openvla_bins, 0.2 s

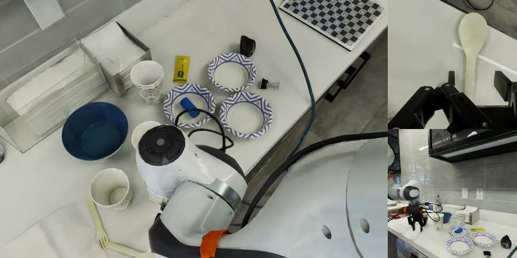R -48 184 719, 0 47 88, -33 83 -44, 51. Camera 759, 0 -46 -89

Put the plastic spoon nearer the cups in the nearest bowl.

129 131 132 128 128 128 152
